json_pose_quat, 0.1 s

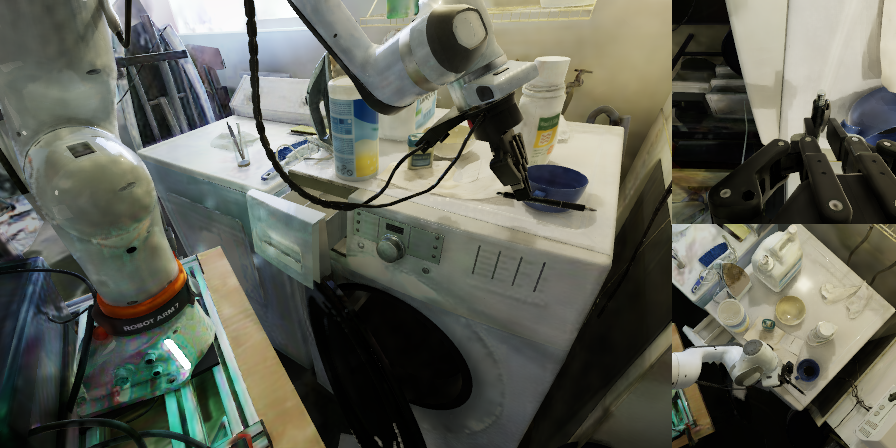R 598 -213 60, 21 -46 -86, 90 44 -1, 15. Camera 89 -482 354, 38 73 -57, 86 -51 -8
{"arm": {"position": [0.598, -0.213, 0.060], "rotation": [0.219, 0.512, 0.818, -0.142], "gripper": 0.015}}

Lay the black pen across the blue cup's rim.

{"arm": {"position": [0.630, -0.200, 0.095], "rotation": [0.231, 0.453, 0.852, -0.126], "gripper": 0.000}}
